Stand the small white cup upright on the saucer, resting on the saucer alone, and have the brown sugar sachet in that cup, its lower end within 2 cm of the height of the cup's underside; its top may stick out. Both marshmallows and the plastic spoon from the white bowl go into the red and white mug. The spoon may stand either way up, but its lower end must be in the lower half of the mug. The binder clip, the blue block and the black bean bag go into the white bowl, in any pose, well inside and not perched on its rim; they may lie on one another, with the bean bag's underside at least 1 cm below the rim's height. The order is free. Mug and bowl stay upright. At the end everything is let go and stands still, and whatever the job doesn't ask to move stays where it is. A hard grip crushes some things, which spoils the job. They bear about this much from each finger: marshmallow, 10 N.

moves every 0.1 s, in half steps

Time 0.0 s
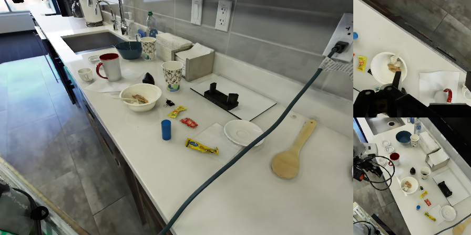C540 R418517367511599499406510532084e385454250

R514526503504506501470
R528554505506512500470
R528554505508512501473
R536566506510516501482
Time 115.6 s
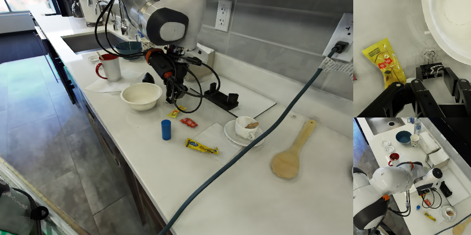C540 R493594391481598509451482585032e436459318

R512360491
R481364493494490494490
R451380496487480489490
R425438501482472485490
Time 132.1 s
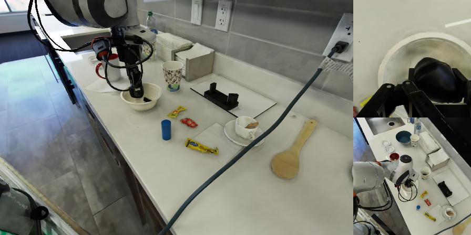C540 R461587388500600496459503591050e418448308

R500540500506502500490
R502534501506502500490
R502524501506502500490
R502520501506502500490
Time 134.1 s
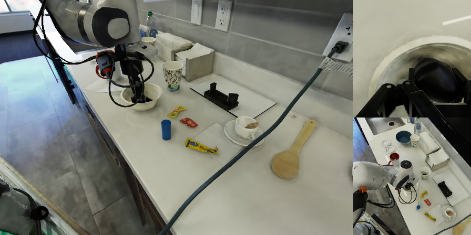C540 R462597388500600500461500592050e421451314

R496494501
R497496501
R498496499
R498496499
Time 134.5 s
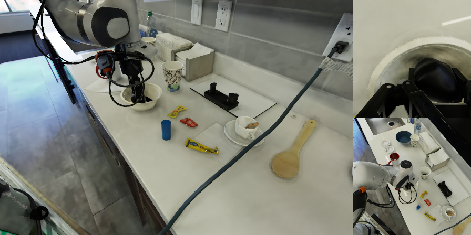C540 R461596389500600500460500592050e421451314

R499496497
hold
hold
hold
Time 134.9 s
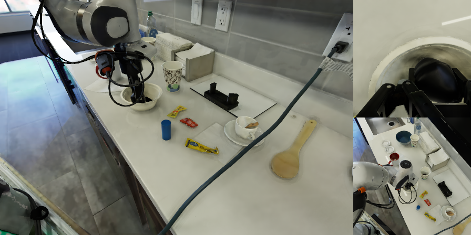C540 R461596388500600500460500592050e421451313

hold
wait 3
R500500500498500499514
R500500500498500499513
R500500500498500499513
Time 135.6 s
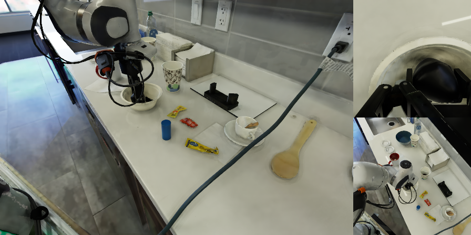C540 R461596388500600500460500591056e421451313

R500500500498500499507
hold
hold
hold
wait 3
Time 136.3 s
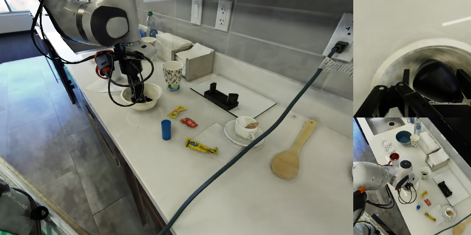C540 R461596388500600499459500591063e420451313

hold
hold
hold
R501472503
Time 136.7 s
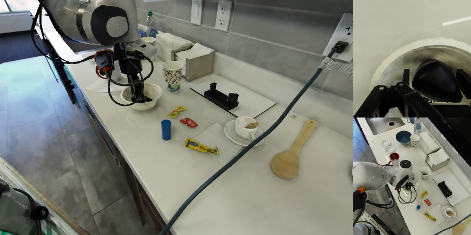C540 R461596388500600499459501591063e420450313

R502444501
R509408493502504501500
R514380484
R527398459502512501500
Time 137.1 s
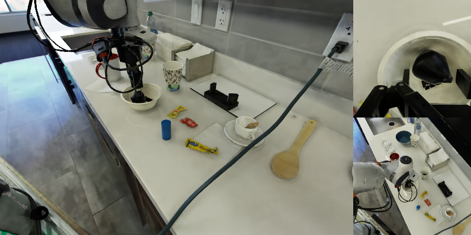C540 R462584388500600499461501592063e417448306

R541424436502516501500
R547456427502518501500
R551484416502520501500
R550500412502520501500
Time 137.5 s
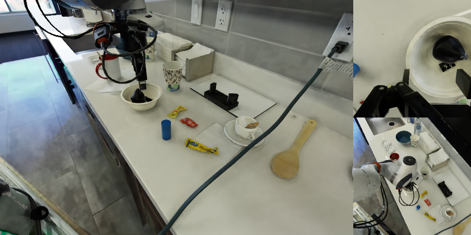C540 R470575379500600499470501595063e414445297

R547506415502520501500
R549508413502520501500
R551506414502520501500
R550506418503518499500
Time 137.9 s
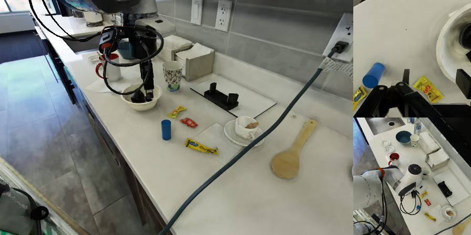C540 R478576368499600498481502598063e413445293

R550504418503518499500
R549504420503518499500
R545504425503516499500
R533504442503512499500
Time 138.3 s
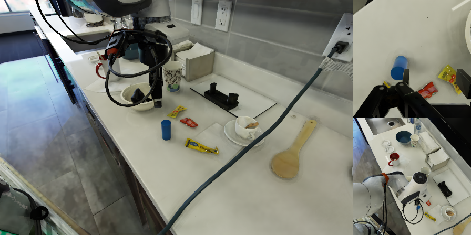C540 R485576357499600498491502600063e413444290

R526504450503510499500
R521506457503508499500
R520506460503506499500
R520506462503506499500
